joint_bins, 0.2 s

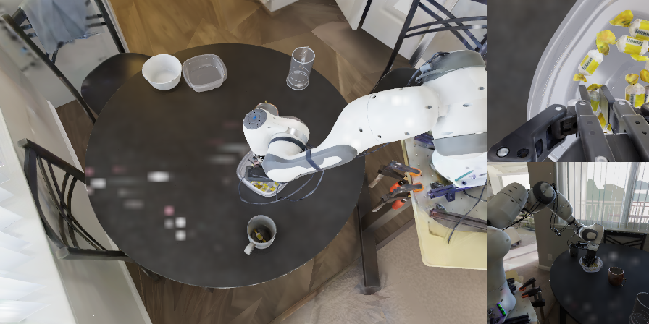R joints 32 54 -32 -92 34 122 81, 606 64 18, -24 2 -97, 97 -8 -24, 16. Camera 680 552 1053, 4 -46 -89, -100 -7 -1

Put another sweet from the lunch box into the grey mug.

128 127 127 129 127 125 128 1
